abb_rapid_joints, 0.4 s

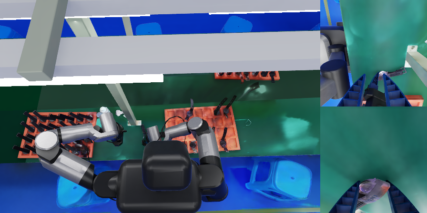R joints -73 -18 96 -90 134 -55 -39, 284 90 14, 16 21 -96, -82 58 -1, 44. L joints -96 86 -101 -136 -92 -63 110, 250 233 201, 0 0 -100, 100 2 0, 30. Camera 28 -13 1344, 35 0 -94, -2 -100 -1
T_ROB_R: MoveAbsJ [-73.4,-17.6,96.2,-90.4,133.9,-54.7,-39.0], vmax, fine, tool0;
T_ROB_R: g_MoveTo 43.9;
T_ROB_L: MoveAbsJ [-96.4,86.4,-101.3,-135.8,-92.0,-63.2,109.7], vmax, fine, tool0;
T_ROB_L: g_MoveTo 29.8;

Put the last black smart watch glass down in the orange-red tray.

T_ROB_R: MoveAbsJ [-74.2,-19.1,94.3,-93.8,133.1,-57.2,-38.7], vmax, fine, tool0;
T_ROB_R: g_MoveTo 0.0;
T_ROB_L: g_MoveTo 30.4;
